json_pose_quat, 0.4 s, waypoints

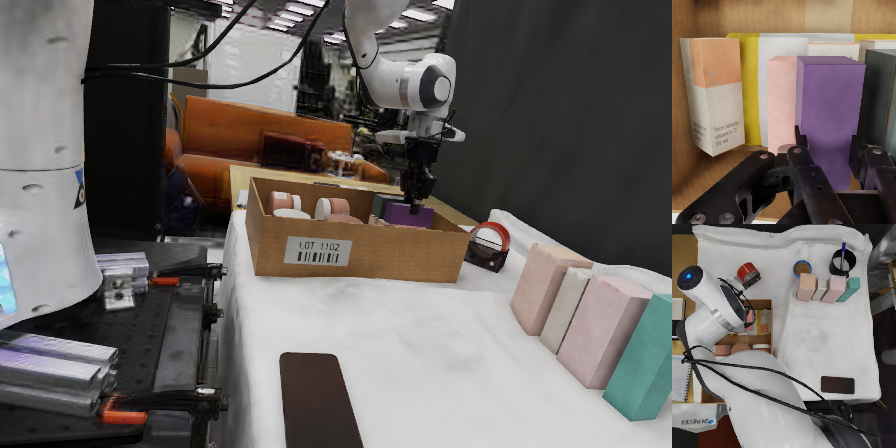R 648 366 127, 0 -9 -100, 0 100 -9, 33. Camera 183 -450 347, 31 90 -31, 95 -27 19
{"arm": {"position": [0.648, 0.366, 0.127], "rotation": [0.000, 0.002, -0.999, 0.046], "gripper": 0.033}}

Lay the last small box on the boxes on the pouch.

{"arm": {"position": [0.646, 0.365, 0.126], "rotation": [0.001, 0.005, -0.999, 0.046], "gripper": 0.045}}
